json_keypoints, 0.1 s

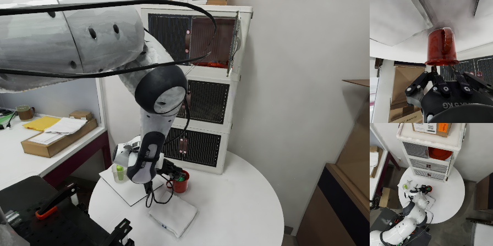R 642 -15 97, 69 -52 -51, 60 80 0, 38. Camera 18 -353 685, 80 43 -41, 50 -86 6
{"arm": {"points": [559.1, 46.9, 157.8, 624.2, -38.2, 96.6, 658.8, 7.7, 96.7]}}

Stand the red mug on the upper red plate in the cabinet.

{"arm": {"points": [525.2, 71.2, 175.4, 585.3, -12.6, 107.5, 621.1, 33.3, 107.5]}}
